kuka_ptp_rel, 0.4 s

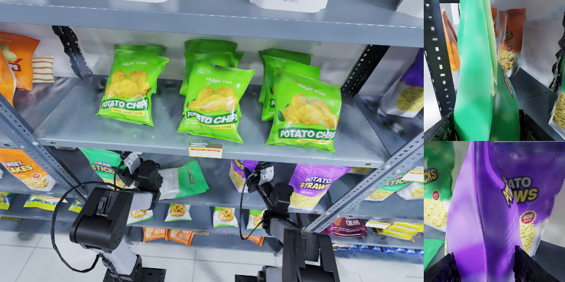R joints -3 82 22 59 -32 -1, 383 -166 194, 89 46 -3, 46 -89 1, 40. L joints -6 96 34 63 -74 3, 352 358 193, 37 93 -1, 93 -37 -5, 45. Camera -79 -20 865, 66 2 -75, 6 -100 3

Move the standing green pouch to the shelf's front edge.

R: PTP_REL {A1 0.00, A2 0.00, A3 0.00, A4 0.00, A5 0.12, A6 -0.11}
R: GRIP(0.0)
L: PTP_REL {A1 0.03, A2 -0.58, A3 0.26, A4 -1.52, A5 -0.30, A6 -0.77}
L: GRIP(0.0)
